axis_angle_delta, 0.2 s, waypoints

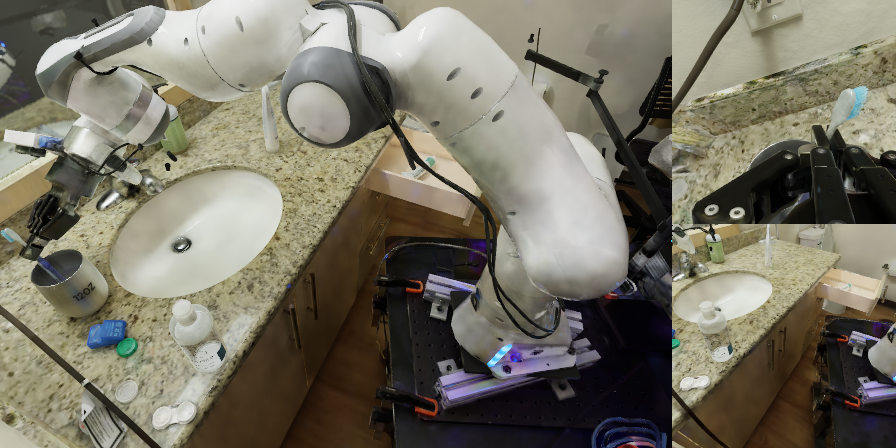R -3 796 136, -84 32 -45, 47 83 -29, 7. Camera -356 276 608, 68 4 -73, 6 -100 0

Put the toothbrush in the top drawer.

position: -0.1 -0.3 0.9; rotation: 0.01 -0.43 -0.90 0.4; gripper: 0.0
